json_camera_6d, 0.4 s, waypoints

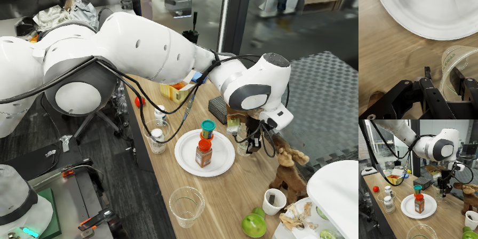R 239 94 855, -1 71 70, 10 -70 71, 28. Camera 742, 0 -71 -70
{"arm": {"position": [0.239, 0.094, 0.855], "rotation": [-0.995, -0.074, 0.063, 0.097, -0.700, 0.708], "gripper": 0.028}}

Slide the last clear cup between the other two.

{"arm": {"position": [0.238, 0.096, 0.855], "rotation": [-0.995, -0.071, 0.067, 0.098, -0.696, 0.711], "gripper": 0.028}}
